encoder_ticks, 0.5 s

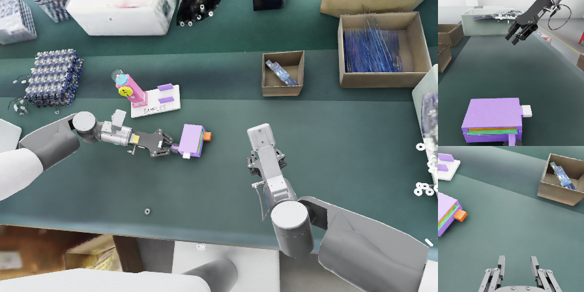R joints 38 80 -86 -135 76 5 -43, 356 -186 104, 72 22 -66, 29 -96 0, 37. L joints -55 39 98 -55 -56 -31 -61, 398 83 25, -11 -90 -41, -99 12 1, 10. Camera 152 -204 737, 33 19 -92, 6 -98 -18
2477,2955,1070,514,2914,2105,1555,37,1425,2496,3164,1419,1416,1698,1350,10

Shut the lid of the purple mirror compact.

2477,2955,1070,514,2914,2105,1555,38,1429,2469,3155,1503,1391,1654,1265,0
